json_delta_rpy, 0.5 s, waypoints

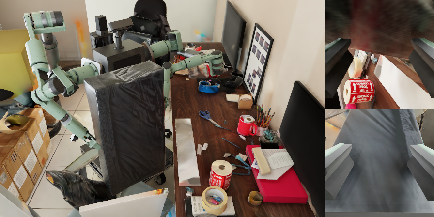R 415 -463 202, 16 47 -87, -98 17 -8, 55. L 459 -118 196, 57 -69 -45, -57 6 -82, 56. Camera 1262 -826 986, -61 55 -56, 67 74 0

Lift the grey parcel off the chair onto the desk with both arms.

{"right": {"position": {"x": -11.4, "y": 23.8, "z": 102.5}, "rotation": {"roll": 1.3, "pitch": 4.2, "yaw": 0.3}, "grip": 0.72}, "left": {"position": {"x": -11.7, "y": 12.7, "z": 106.3}, "rotation": {"roll": 0.3, "pitch": 3.6, "yaw": -1.2}, "grip": 0.73}}
